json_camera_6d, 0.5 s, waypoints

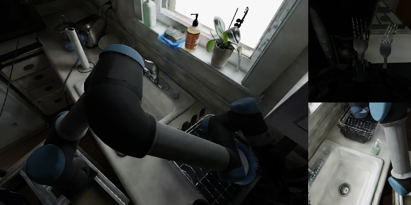R 421 267 501, 44 90 4, -83 43 -35, 13. Camera 744, 0 -60 -80
{"arm": {"position": [0.421, 0.267, 0.501], "rotation": [0.335, -0.123, -0.934, -0.832, 0.426, -0.355], "gripper": 0.013}}

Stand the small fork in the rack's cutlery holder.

{"arm": {"position": [0.420, 0.276, 0.515], "rotation": [0.342, -0.115, -0.933, -0.829, 0.430, -0.357], "gripper": 0.023}}
